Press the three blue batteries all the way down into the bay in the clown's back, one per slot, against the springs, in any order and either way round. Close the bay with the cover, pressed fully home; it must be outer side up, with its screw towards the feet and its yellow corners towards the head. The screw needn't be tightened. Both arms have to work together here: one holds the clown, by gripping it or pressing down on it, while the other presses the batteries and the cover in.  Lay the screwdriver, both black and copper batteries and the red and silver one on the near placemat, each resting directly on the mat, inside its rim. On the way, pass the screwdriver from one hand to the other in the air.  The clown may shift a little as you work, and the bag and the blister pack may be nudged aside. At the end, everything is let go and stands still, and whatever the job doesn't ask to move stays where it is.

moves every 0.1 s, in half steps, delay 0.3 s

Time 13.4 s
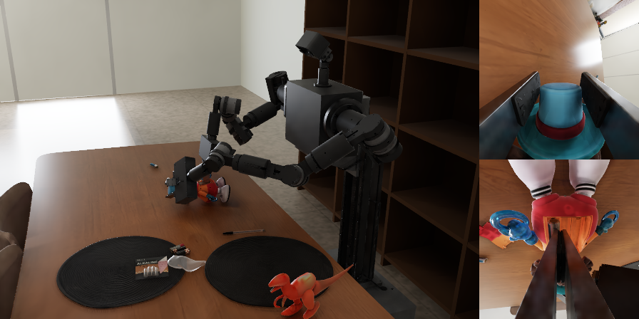C520 R465689709485598487532492405000e490645775 L430692696440556557492425566045e541651632

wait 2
R500504500
R500508500
R500508500
R500508500
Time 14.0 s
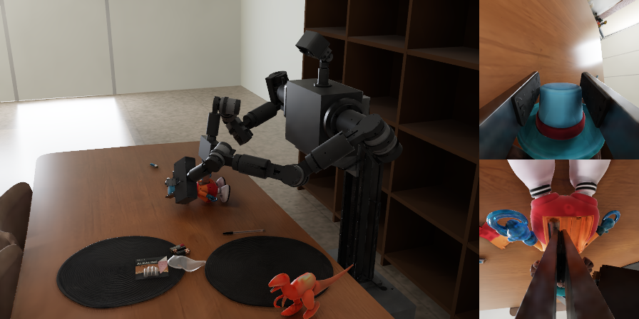C520 R465690709486598487532492405000e490645775 L430692696440556557491425566045e541651632

R500504500
hold
hold
hold
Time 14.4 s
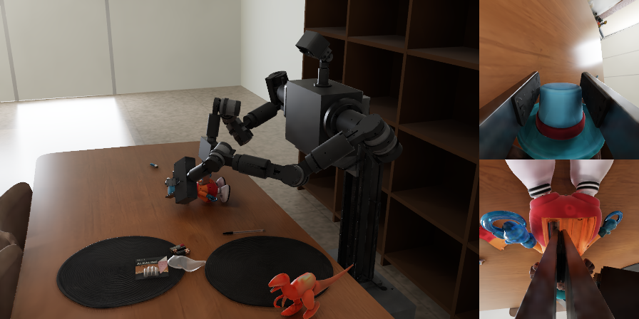C520 R465691709485598487532492406000e490646775 L430692696440556557491425566045e541651632

R500502500
R500504500
R500504500
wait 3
R500486500499500502500
R502468501497500503500
R488468515497490503530
R475476529500480506530
R452496557504464508512
R431514577506448507500
R419520588508444507500
